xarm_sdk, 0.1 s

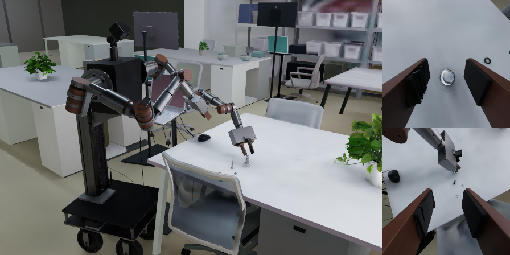R 526 -50 320, 43 44 -79, 72 -70 1, 36. L 740 75 88, 48 -43 -77, -66 -75 1, 44. Camera 1027 -1680 875, -32 88 -34, 94 34 0
right.set_servo_cartesian([525.7, -50.0, 320.4, 179.4, -37.9, 46.1])
right.set_gripper_position(421)
left.set_servo_cartesian([740.1, 74.6, 87.8, 179.6, -39.7, -41.2])
left.set_gripper_position(518)

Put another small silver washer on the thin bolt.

right.set_gripper_position(401)
left.set_servo_cartesian([740.1, 74.6, 90.8, 180.0, -40.0, -41.6])
left.set_gripper_position(511)
